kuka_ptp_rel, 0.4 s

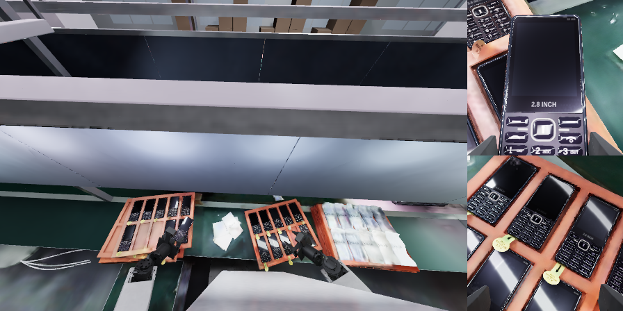R joints 43 -34 5 104 -3 -2 21, 264 -260 156, 59 48 -65, 68 -72 9, 67. L joints -45 9 18 -109 -7 15 34, 257 351 180, 65 -23 -72, -37 -93 -3, 55. Torso joints -30. Base. Camera 162 60 1005, 62 0 -78, 2 -100 1

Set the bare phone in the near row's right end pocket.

R: PTP_REL {A1 -2.76, A2 -1.97, A3 3.28, A4 1.29, A5 1.03, A6 -0.90, A7 4.35}
R: GRIP(68.0)
L: PTP_REL {A1 0.78, A2 2.55, A3 -4.81, A4 -0.23, A5 -4.89, A6 -2.71, A7 5.47}
L: GRIP(50.4)
